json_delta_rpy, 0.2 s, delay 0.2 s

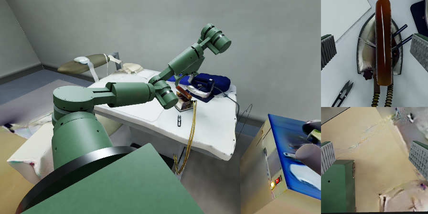R 368 -435 3, 30 1 -95, 1 -100 -1, 85. L 630 601 164, 6 40 -91, 99 -15 0, 85. Base. Head 55 39. Camera 87 49 591, 44 64 -62, 82 -57 -1

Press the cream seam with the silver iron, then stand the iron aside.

{"left": {"position": {"x": 3.7, "y": 2.5, "z": -7.7}, "rotation": {"roll": 0.0, "pitch": -0.1, "yaw": 0.3}}}
